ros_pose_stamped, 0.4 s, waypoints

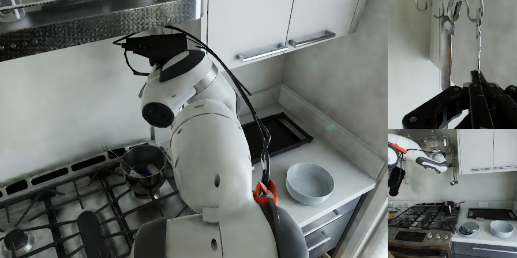R 830 67 597, 99 -9 -6, -8 -99 11, 3. Camera -50 46 1035, 76 -3 -64, -4 -100 0
pose: {position: {x: 0.8299, y: 0.0668, z: 0.5975}, orientation: {x: 0.729, y: 0.008, z: 0.680, w: 0.071}}
gripper: {position: 0.0030}

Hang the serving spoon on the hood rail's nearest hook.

pose: {position: {x: 0.8291, y: 0.0725, z: 0.5976}, orientation: {x: 0.731, y: 0.022, z: 0.677, w: 0.079}}
gripper: {position: 0.0000}
